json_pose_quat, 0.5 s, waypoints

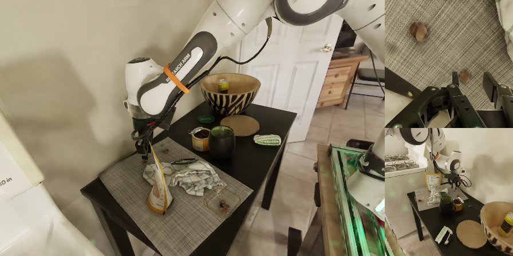R 717 97 46, 7 6 -100, -32 95 4, 38. Camera 282 573 542, 38 -76 -54, -91 -42 -4
{"arm": {"position": [0.717, 0.097, 0.046], "rotation": [0.038, -0.164, 0.985, 0.025], "gripper": 0.038}}

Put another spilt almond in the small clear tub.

{"arm": {"position": [0.728, 0.102, 0.006], "rotation": [0.039, -0.173, 0.984, 0.008]}}
